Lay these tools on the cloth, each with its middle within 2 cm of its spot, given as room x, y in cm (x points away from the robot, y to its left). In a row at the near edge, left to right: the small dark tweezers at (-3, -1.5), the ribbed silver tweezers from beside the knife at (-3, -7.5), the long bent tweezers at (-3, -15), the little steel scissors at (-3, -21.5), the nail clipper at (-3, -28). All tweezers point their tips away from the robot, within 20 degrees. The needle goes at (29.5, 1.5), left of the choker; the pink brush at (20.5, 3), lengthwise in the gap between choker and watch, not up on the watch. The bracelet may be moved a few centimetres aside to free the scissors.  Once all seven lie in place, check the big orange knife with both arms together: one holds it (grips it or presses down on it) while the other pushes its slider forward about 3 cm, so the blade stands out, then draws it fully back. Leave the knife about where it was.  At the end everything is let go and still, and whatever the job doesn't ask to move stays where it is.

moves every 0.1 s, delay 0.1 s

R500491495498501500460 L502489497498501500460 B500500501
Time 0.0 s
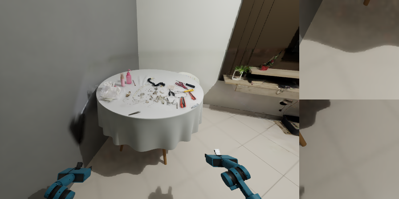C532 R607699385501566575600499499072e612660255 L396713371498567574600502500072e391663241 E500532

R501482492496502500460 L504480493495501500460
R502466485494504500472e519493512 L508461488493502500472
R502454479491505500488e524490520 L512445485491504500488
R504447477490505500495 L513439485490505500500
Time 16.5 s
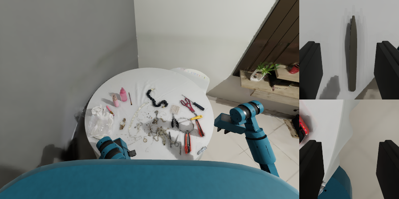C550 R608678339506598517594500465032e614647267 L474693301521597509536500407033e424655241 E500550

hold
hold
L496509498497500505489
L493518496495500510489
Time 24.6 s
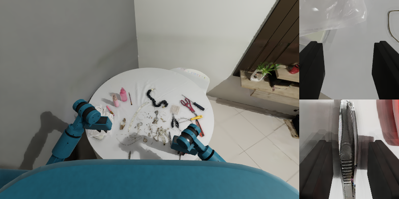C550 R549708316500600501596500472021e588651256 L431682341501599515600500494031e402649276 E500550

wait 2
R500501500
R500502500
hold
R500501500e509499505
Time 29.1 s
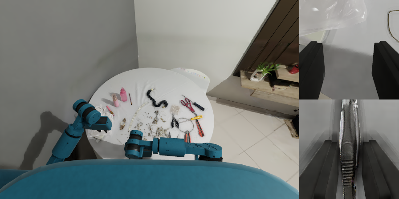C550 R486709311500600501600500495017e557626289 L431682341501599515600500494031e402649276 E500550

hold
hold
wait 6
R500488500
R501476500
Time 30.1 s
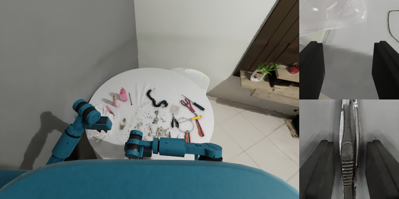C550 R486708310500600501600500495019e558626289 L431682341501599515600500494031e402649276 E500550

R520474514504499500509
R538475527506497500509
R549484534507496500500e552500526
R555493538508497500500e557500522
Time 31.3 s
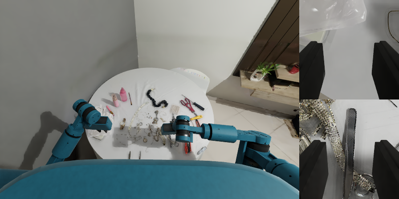C550 R536694343499596527600499507027e607625301 L431682341501599515600500494031e402649276 E500550

R500500500
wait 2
R499504496496501500494
R499509493492502500494
R497515490487503500500
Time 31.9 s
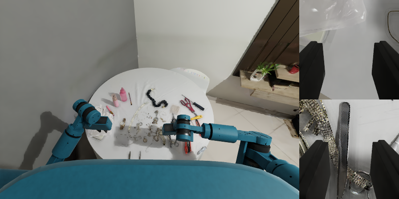C550 R537696342499597523600499506024e607625301 L431682341501599515600500494031e402649276 E500550

R496518487484504499500
R497521490487503500500
R497524493491502500500
R499518496496502500500
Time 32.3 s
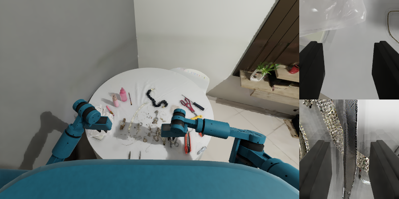C550 R535704337500600503600500502023e602625302 L431682341501599515600500494031e402649276 E500550

R499510499
R500505500
hold
hold
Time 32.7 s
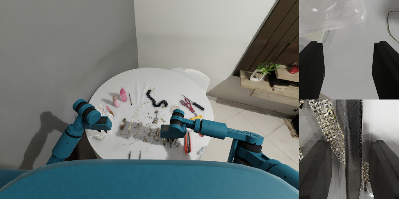C550 R535708337499600501600501500023e600626301 L431682341501599515600500494031e402649276 E500550

hold
R500500500500500500484
R500500500500500500484
R500500500500500500494
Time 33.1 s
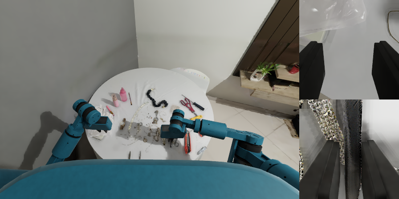C550 R535708337499600501600501500011e600626301 L431682341501599515600500494031e402649276 E500550

hold
hold
hold
R500490500
R500481500
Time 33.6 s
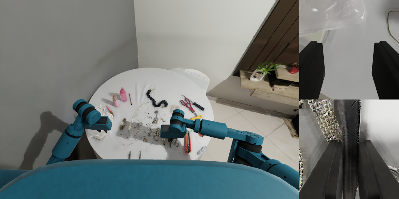C550 R535707336500600501600500501009e600626301 L431682341501599515600500494031e402649276 E500550

R500479500
R500477501
R499487501
R499497500
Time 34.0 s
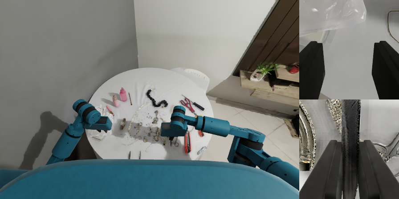C550 R534699336500600501600500502009e601624303 L431682341501599515600500494031e402649276 E500550

hold
hold
R497500497500510500500
R494500494500519500500
R487500488499533500500
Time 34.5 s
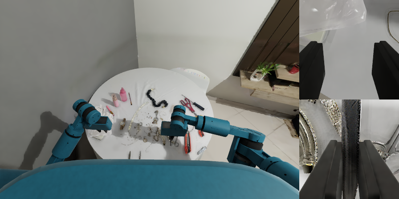C550 R534699336500600501600500490009e600625302 L431682341501599515600500494031e402649276 E500550

R483500484499547500500
R481501481500550500500
R480501480500550500500e472522471
R480501480500550500500e470521469
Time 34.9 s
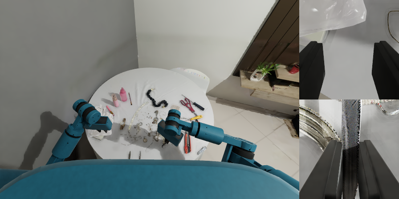C550 R527699330501600501569500428009e592632294 L431682341501599515600500494031e402649276 E500550

R479501479499551501500
R480501480499550501500
R480501481500551500500
R479500481500550500500
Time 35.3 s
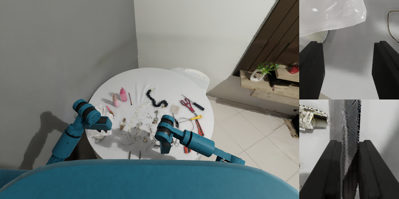C550 R519699323502600501496501400009e579639282 L431682341501599515600500494031e402649276 E500550

R479500480499550501500
R480500480499550501500
R480501480500550501500e478502477
R480501480500551500500e480501479
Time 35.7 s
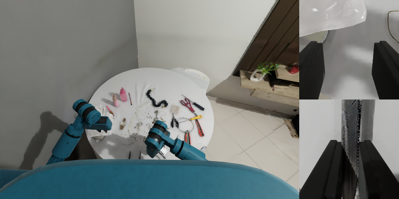C550 R511699315501600499425501434009e567642270 L431682341501599515600500494031e402649276 E500550

R482500481500551500500
R483511484500540501500
R488523488500529500500e500501497
R496520494499515499500e506501504
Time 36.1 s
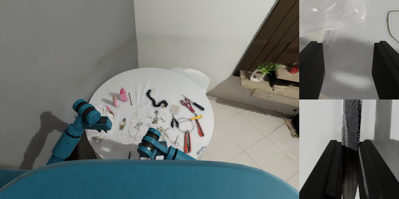C550 R503703309500600499400500497009e562642264 L431682341501599515600500494031e402649276 E500550

R501515499
R501508501500500500510
R500502500500500500509e504500503
Re504500504
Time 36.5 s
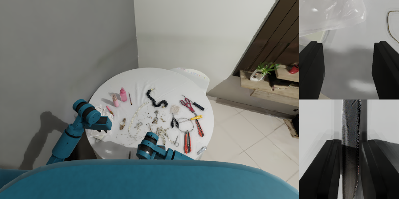C550 R502708307500600498400501505015e563642264 L431682341501599515600500494031e402649276 E500550

hold
hold
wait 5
R501490500
R501480500
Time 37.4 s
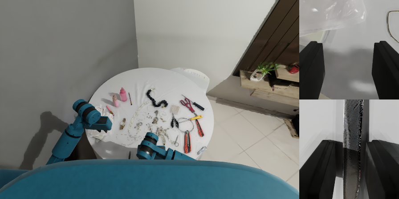C550 R503708307501600498400501504018e564642266 L431682341501599515600500494031e402649276 E500550

R513475510498504501512
R526472519496507501512e522496528
R537482528496510501505e531496533
R546492535495512500500
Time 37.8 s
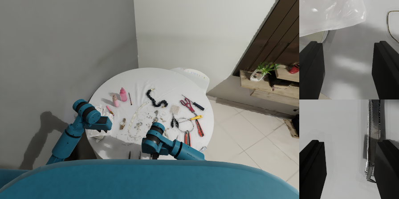C550 R510697312499600493401500512029e568641272 L431682341501599515600500494031e402649276 E500550

R547496533494513501500
R546497533494513502500
R546496533494513502500
R544496531494512502500e532491523
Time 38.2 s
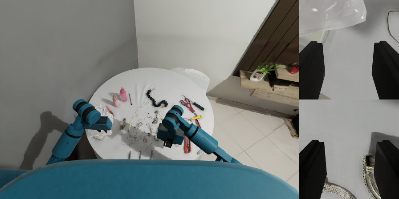C550 R530696326495599485405500531029e581640281 L431682341501599515600500494031e402649276 E500550

R533497523496508501500e526492519
R523498516498506501500
R510499508499503501500
R503499502
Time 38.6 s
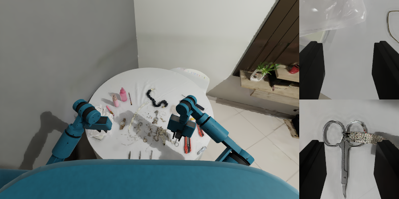C550 R543695334491598480409500541030e590637288 L431682341501599515600500494031e402649276 E500550

hold
hold
R501505503503500498490
R502511507506501497490
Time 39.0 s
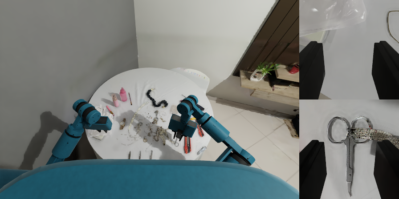C550 R544695335491598481409500542027e591638288 L431682341501599515600500494031e402649276 E500550

R504517510509501495495
R506523512512501494500
R505525509509501495500
R504526505505501497500
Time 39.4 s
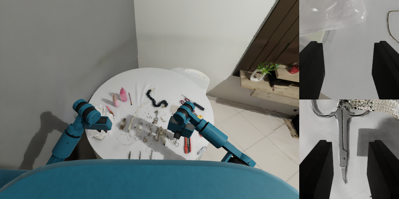C550 R545703340498600495410500543021e591640284 L431682341501599515600500494031e402649276 E500550

R502517502
R501510499
R500504499
Re504498503
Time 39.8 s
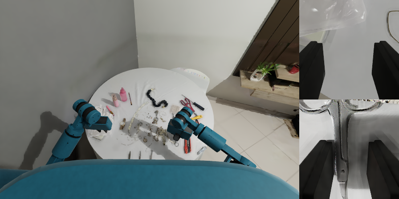C550 R545709341499600499410500544020e591641282 L431682341501599515600500494031e402649276 E500550

Re505498503
hold
R501501500500500499485
R501500500500500500485
